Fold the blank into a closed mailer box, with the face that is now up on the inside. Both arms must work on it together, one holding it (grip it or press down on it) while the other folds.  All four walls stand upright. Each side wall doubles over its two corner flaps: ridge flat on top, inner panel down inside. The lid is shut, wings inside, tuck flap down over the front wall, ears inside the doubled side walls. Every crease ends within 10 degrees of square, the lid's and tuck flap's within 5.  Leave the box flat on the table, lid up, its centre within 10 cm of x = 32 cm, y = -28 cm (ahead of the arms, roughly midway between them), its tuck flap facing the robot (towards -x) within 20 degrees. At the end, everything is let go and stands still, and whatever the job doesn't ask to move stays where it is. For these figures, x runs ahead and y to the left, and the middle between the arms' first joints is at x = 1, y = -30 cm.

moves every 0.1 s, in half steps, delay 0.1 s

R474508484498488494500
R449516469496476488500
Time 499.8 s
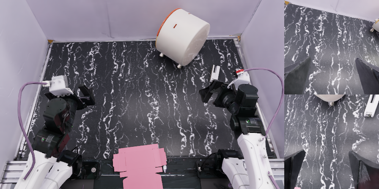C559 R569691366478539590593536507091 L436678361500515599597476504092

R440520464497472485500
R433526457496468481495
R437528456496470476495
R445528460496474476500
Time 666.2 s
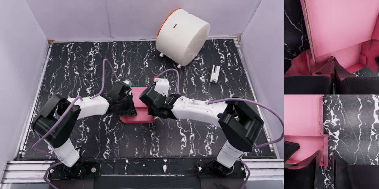C559 R512725364493576564600509501025 L490738364546580539588453494000

R484524491 L488512489496500508500
R488522489 L486512490496500508500
R490516490 L486512490496500508500
R491512491 L486512490496500508500
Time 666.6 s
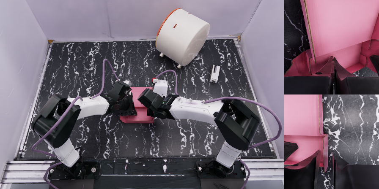C559 R512727363494577563600507501025 L490738364546580539588453494000

R494512492 L488512489496500508500
R494512492 L486512490496500508500
R496512491 L486512490496500508500
R496512491 L486512490496500508500
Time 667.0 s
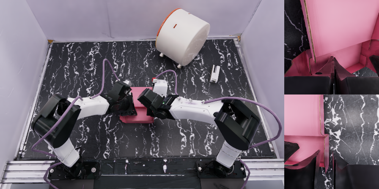C559 R511727363493577564600508501025 L490738364546580539588453494000

R496512491 L488512489496500508500
R501512494 L488512489496500508500
R505512497 L486512490496500508500
R506508498 L486512490496500508500
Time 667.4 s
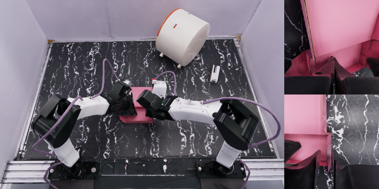C559 R510728362493577563600509501025 L490738364546580539588453494000

R506506498 L486512490496500508500
R506504498 L486512490496500508500
R506506498 L486512490496500508500
R506504498 L486512490496500508500
R506504498 L488512489496500508500
R506504498 L488512489496500508500
R506504498 L488512489496500508500
R504504499 L486512490496500508500
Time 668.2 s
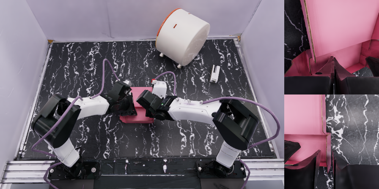C559 R510728362493577563600509500025 L490738364546580539588453494000

L486512490496500508500
L486512490496500508500
L486512490496500508500
R506486498 L486512490496500508500
R511472495 L486512490496500508500
R517462496 L486512490496500508500
R523448494 L488512489496500508500
R530448498 L488512489496500508500
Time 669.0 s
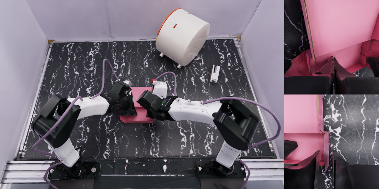C559 R512728362494578563600507500025 L490738364546580539588453494000

R536456502 L488512489496500508500
R536478506 L486512490496500508500
R533500506 L486512490496500508500
R521514502 L486512490496500508500
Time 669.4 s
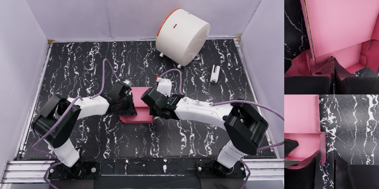C559 R516723362494576564600508499025 L490738364546580539588453494000

R504516502 L486512490496500508500
R496506505501494504500 L486512490496500508500
R495504503501496504500 L486512490496500508500
R490502502 L488512489496500508500
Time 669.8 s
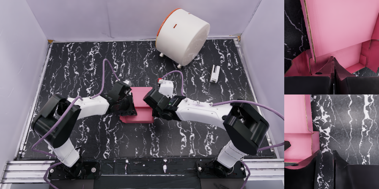C559 R518726362495577564600507499025 L490738364546580539588453494000

R481500501 L488512489496500508500
R481500501 L486512490496500508500
R478498503 L486512490496500508500
R471492503 L486512490496500508500
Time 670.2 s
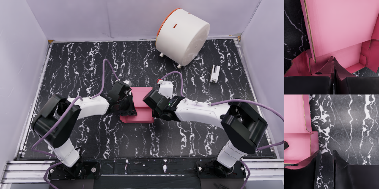C559 R518728362496577563600506499025 L490738364546580539588453494000

R469488505500498507500 L488512489496500508500
R466486507500498507500 L486512490496500508500
R462482512504500509500 L486512490496500508500
R460480513504500509500 L486512490496500508500
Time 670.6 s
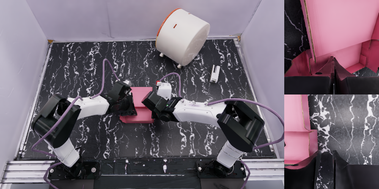C559 R517730361497578562600504500025 L490738364546580539588453494000

R464478511504500509500 L486512490496500508500
R469476512504500509500 L488512489496500508500
R472472512505500511500 L486512490496500508500
R475472513505500511500 L488512489496500508500
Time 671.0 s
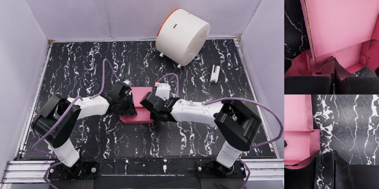C559 R516731361497579562600503501025 L490738364546580539588453494000

R475474513505502511500 L486512490496500508500
R475474513505500511500 L486512490496500508500
R476474512504500509500 L486512490496500508500
R481480508503500508500 L486512490496500508500
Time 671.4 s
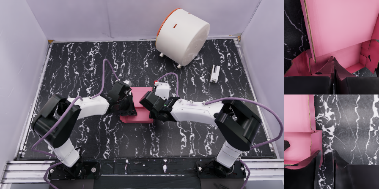C559 R515730361496578563600505501025 L490738364546580539588453494000

R486486505 L488512489496500508500
R494496499 L488512489496500508500
L488512489496500508500
L486512490496500508500
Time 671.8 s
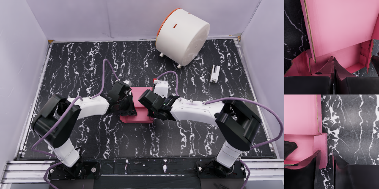C559 R512728363494577564600508500025 L490738364546580539588453494000

L486512490496500508500
L486512490496500508500
L486512490496500508500
L486512490496500508500
L486512490496500508500
R496506498 L488512489496500508500
R493512500 L488512489496500508500
R490518500 L486512490496500508500
R487524502 L486512490496500508500
R491532504 L486512490496500508500
R493536505 L488512489496500508500
R498528504 L486512490496500508500
